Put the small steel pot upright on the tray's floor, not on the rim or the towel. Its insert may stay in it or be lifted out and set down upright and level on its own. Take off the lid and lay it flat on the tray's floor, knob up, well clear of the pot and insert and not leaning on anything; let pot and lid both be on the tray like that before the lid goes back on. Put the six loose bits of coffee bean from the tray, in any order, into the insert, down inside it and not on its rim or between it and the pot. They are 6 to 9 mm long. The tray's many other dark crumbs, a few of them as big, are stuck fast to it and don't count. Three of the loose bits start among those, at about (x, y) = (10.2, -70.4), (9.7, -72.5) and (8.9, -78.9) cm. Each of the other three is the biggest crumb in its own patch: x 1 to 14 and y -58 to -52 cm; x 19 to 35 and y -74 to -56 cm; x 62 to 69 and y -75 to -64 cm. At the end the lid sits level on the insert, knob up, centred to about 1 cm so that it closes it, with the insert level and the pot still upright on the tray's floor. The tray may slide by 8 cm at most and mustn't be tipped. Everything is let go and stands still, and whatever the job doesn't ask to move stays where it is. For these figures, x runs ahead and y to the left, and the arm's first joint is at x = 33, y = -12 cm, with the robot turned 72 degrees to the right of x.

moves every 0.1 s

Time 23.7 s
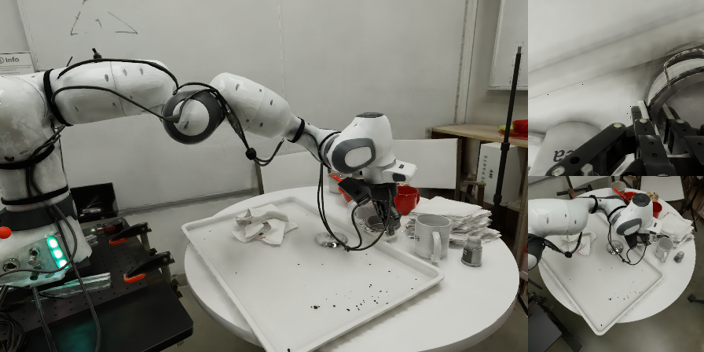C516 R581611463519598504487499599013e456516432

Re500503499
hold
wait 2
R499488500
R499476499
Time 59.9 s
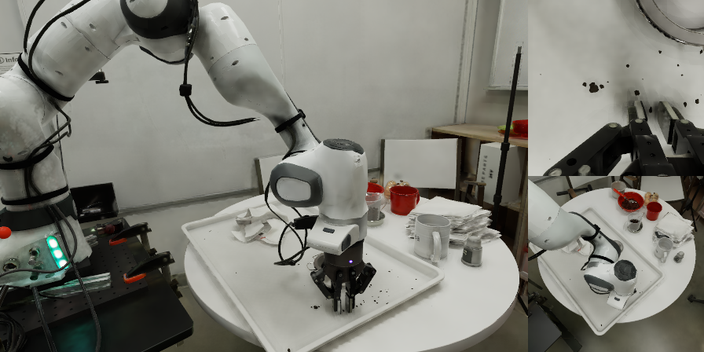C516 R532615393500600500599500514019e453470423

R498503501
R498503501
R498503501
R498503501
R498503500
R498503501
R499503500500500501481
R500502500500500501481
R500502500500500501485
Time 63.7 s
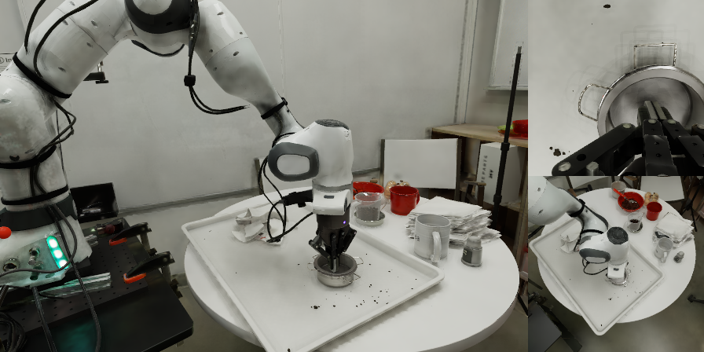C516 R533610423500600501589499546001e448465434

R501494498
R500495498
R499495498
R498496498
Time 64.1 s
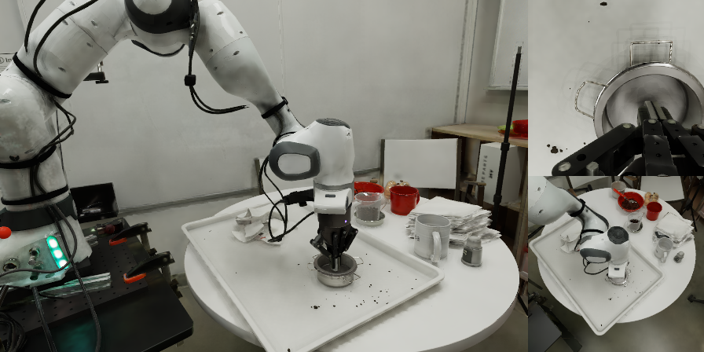C516 R534610423501600501589499546001e448465434

R498496498
R497497499
R497497500
R496498501
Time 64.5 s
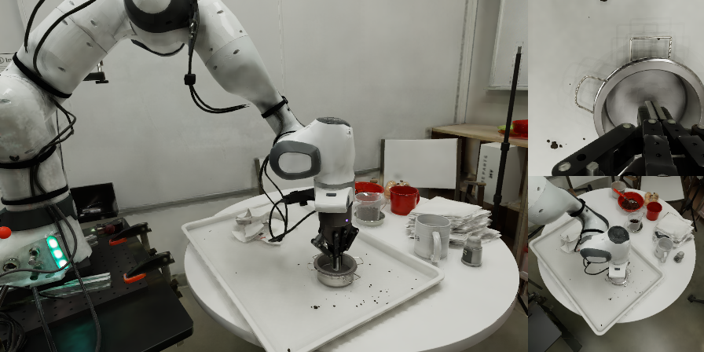C516 R534609422501600500588499547001e448465433

R496499501
R496500501
R496500500
R497500500
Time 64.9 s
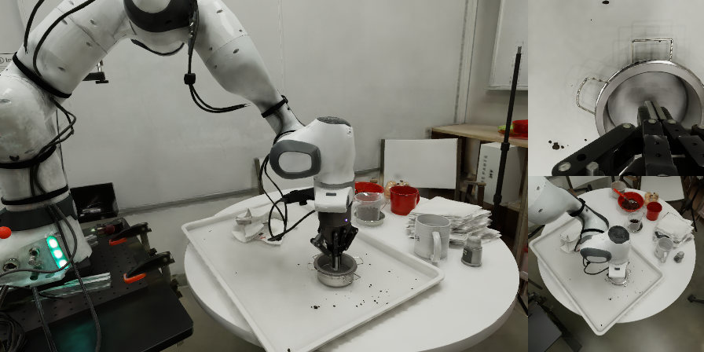C516 R534609422500600500588500547001e448465433

R498500500
hold
hold
hold
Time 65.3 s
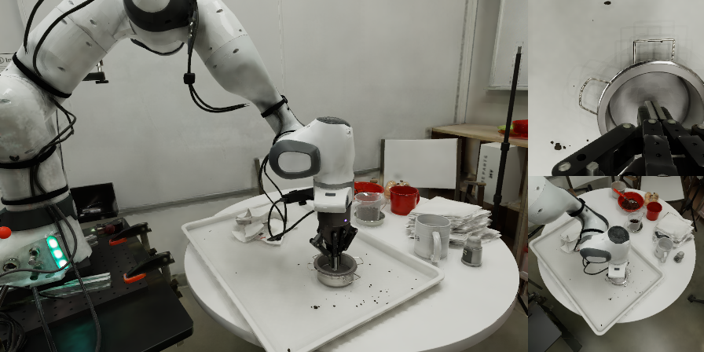C516 R533609422500600500589500547001e448465433

R500499500500500500522
R500499501500500500522
R500493500500500500519
R500486500500500500509
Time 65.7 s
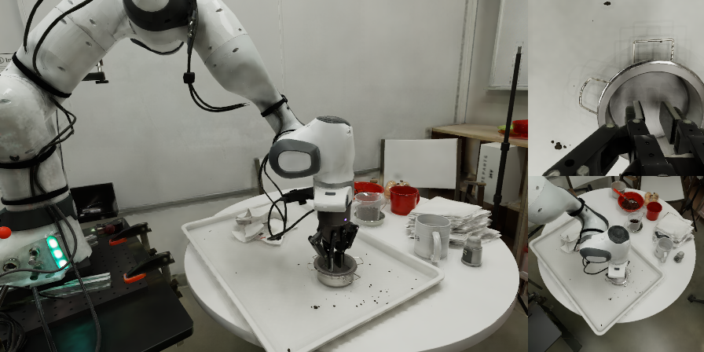C516 R533608422500600500589500546023e448464433

R502472497
R504460494
R513467484
R521479475
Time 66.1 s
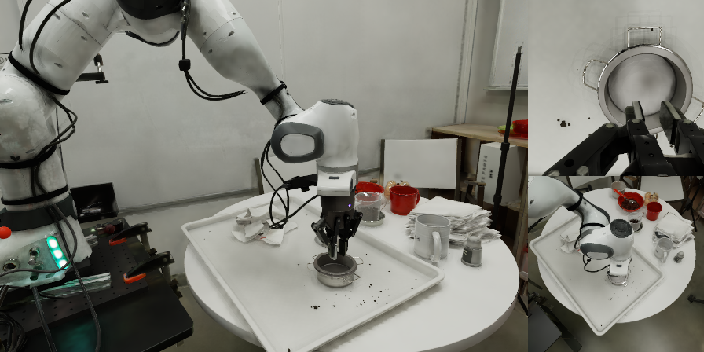C516 R535598420500600500589500546023e445459432

R527492467
R525502473
R530508471
R535513470500497500500
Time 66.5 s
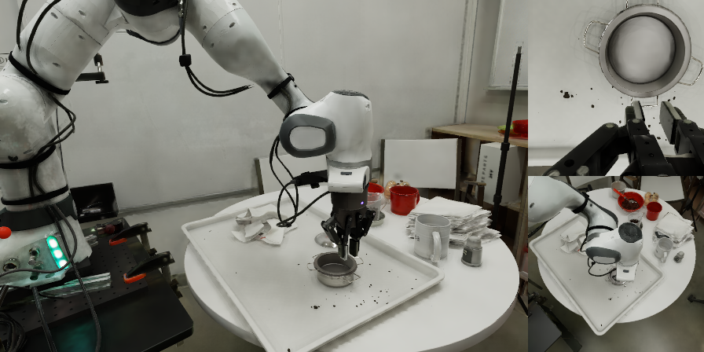C516 R540595411499600500590501544023e447460428

R539516468500496500500
R543520465500496500500
R544524463501496500500
R538523471501496499500
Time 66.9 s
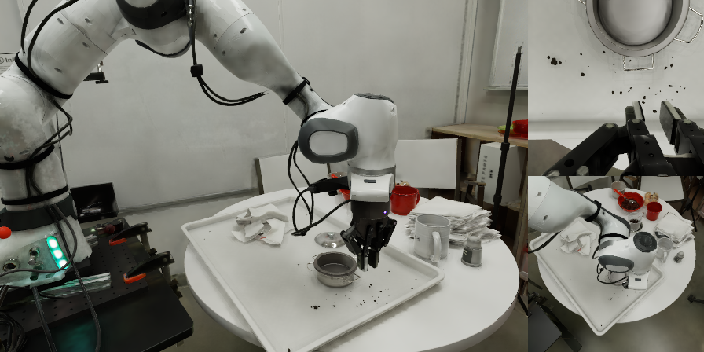C516 R548597401499600499590501544023e451467424

R530532481501496499500
R522537491501497499500
R517537499502497499500
R515535501502497499500
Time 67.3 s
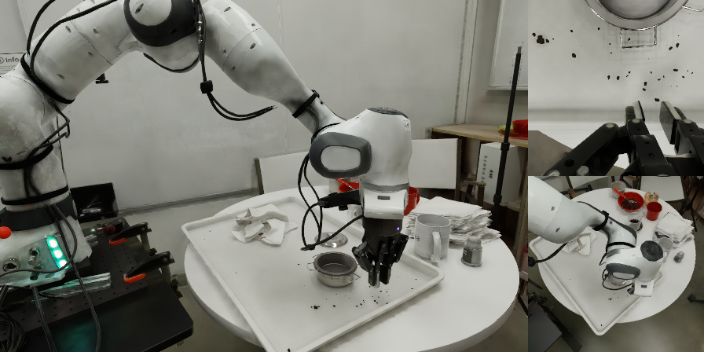C516 R551604397498600498589503545023e455474422

R515532501502497498500
R515528500503498498500
R515523500503498498500
R515521500503498497500
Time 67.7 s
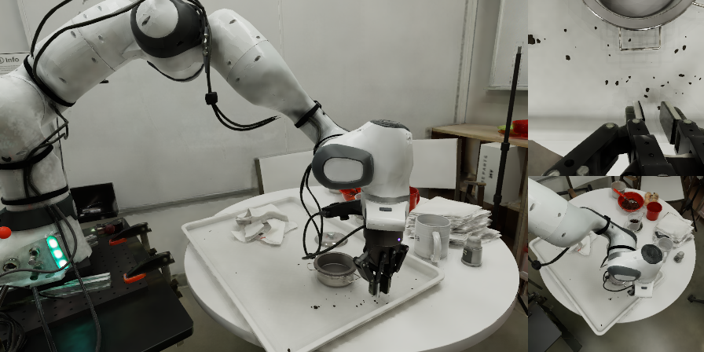C516 R551609397497600497589504546023e456478421

R514520500503498497500
R513518501503498497500
R513518501503499497500
R513517501503499497500
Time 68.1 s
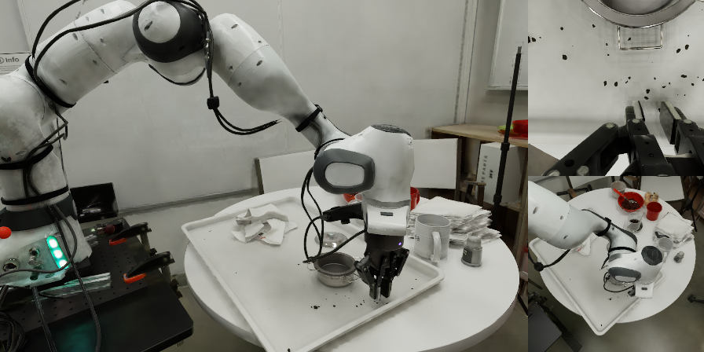C516 R552611397497600497589504546023e457480421

R513517501503499497500
R512517502503499497500
R512516502503499497500
R512516502503499497500
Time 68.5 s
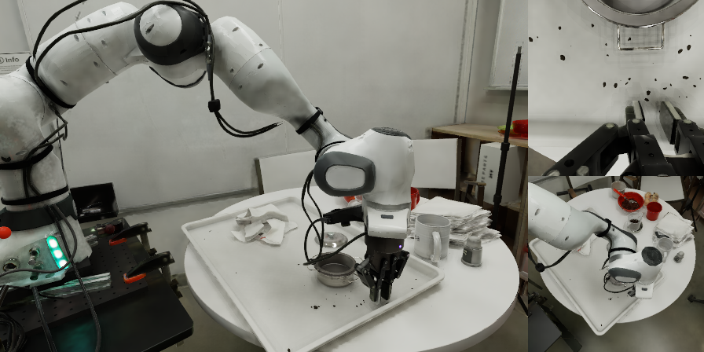C516 R552612397497600497589504546023e457482421

R512515502503499497500
R512514501503499497500
R512513501503499497500
R512512501504499497500
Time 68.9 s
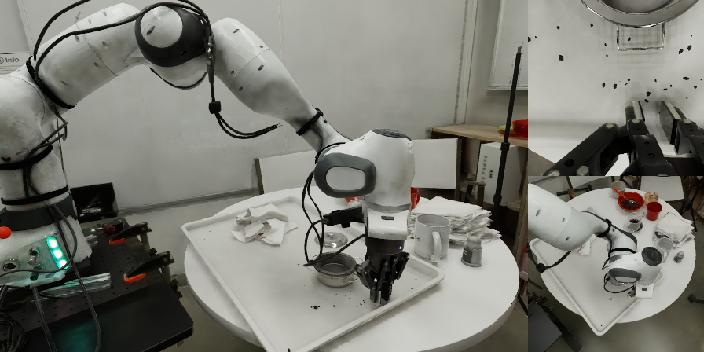C516 R552613397497600497588504546023e458482421

R512512501504499497500
R511512502503499497500
R510511501503499497500
R508508501502499497500
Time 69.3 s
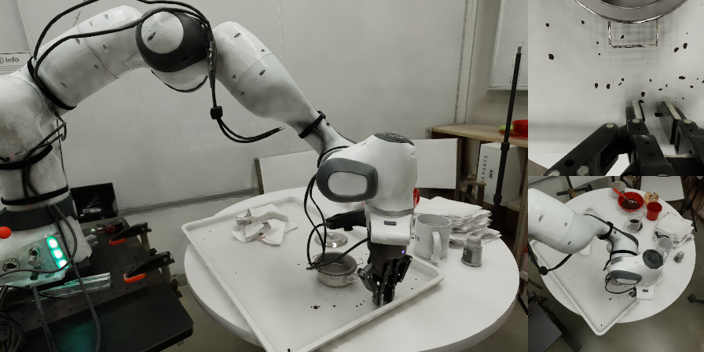C516 R554615397498600499589502547023e458484419

R505505501
R502503501
R500503501
R498503501
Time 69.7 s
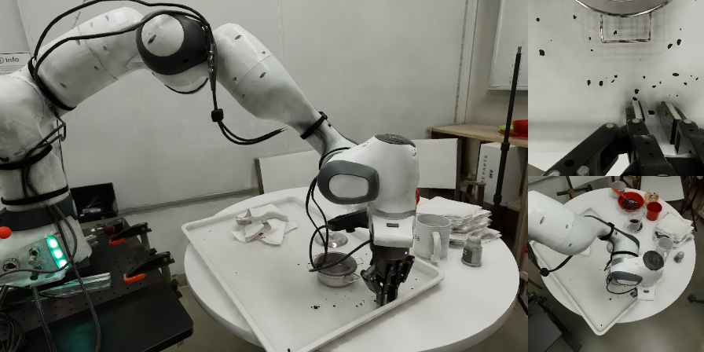C516 R555615397500600500588500547023e458485419

R498503501
R498503501
R498503501
R498503501
R498503501
R498503501
R498503501
R499502500500500500477
R499501500500500500477
R499502500500500500481
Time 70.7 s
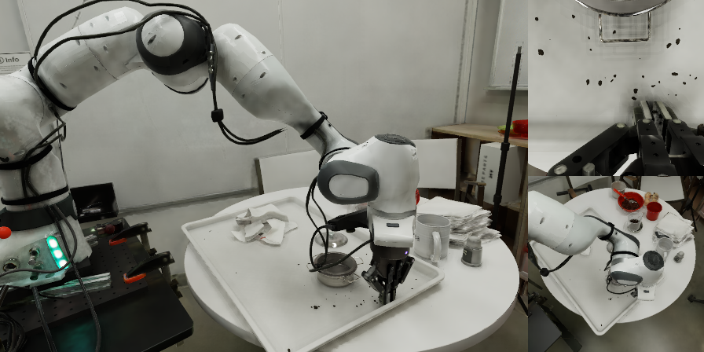C516 R556615397500600501588500547006e458485419

R498499500500500500491
R498489500
R498479500
R497459501499496501500
R495439502500491501497
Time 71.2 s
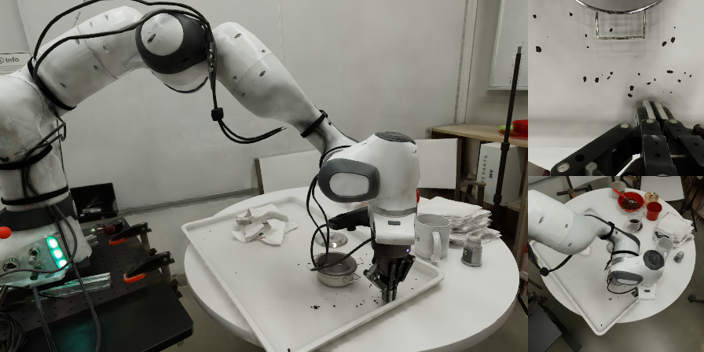C516 R557613397502600501587498549004e458483419

R484436512499486502497
R468441520499482503497
R459454524498483505497
R451468530498482505497
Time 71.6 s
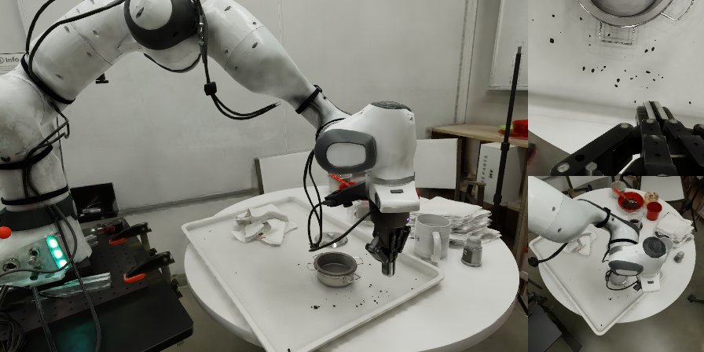C516 R556600403503600502578497562004e455473421

R448477533498481504497
R449482531498482503497
R449483532498481502497
R449483532498481502497
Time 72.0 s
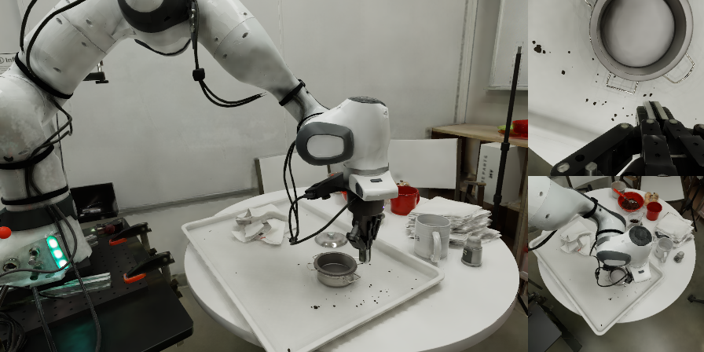C516 R547599413501600502565498576004e450465425

R451482530498482502497
R456493524498482501497
R463502517498483501497
R468508510498484501497
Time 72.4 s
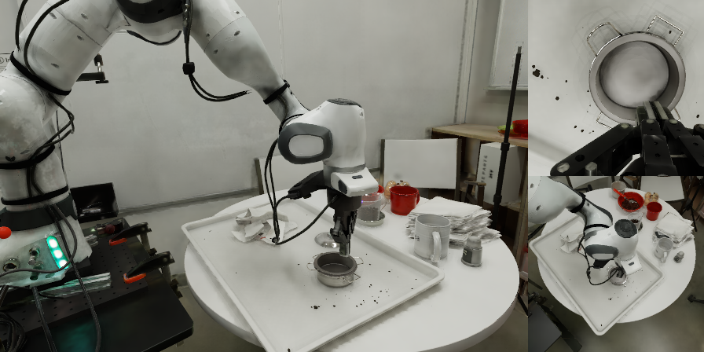C516 R538600422501600502551498586004e447461428

R476504503498489501497
R483504499498493501497
R488504496498495501497
R491506495498496501497
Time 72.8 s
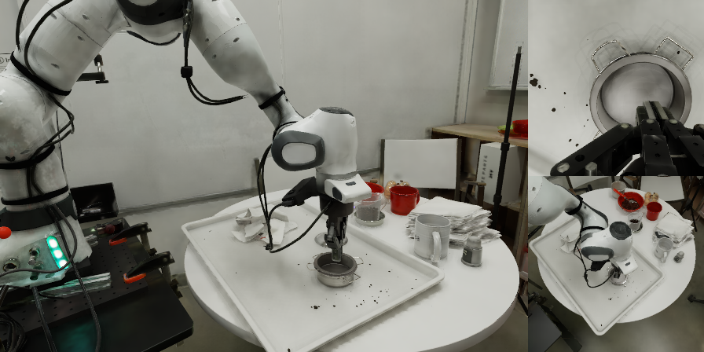C516 R535604424500600502544498590004e448461428

R492506495498497501497
R493506495498497501497
R494501496
R496500496
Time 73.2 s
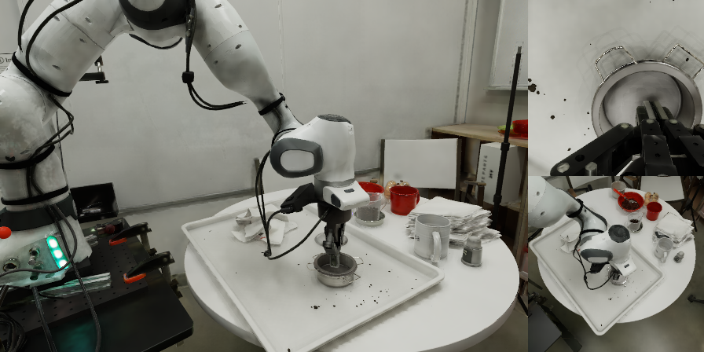C516 R534608424500600501543499590004e449463428

R497500496
R498501496
R498501496
R499499496
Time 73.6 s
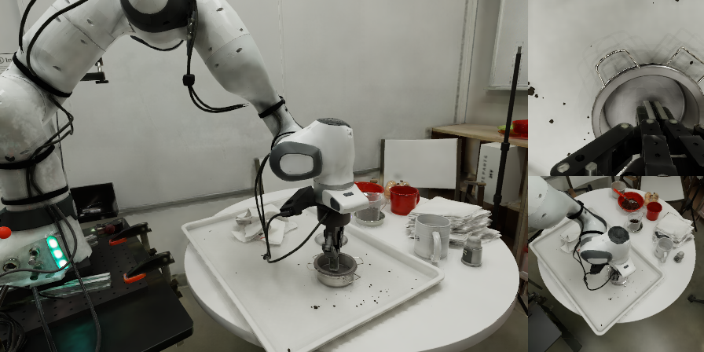C516 R533610423500600501543499590004e449464428

R499496496
R499494497
R499493497
R499493497
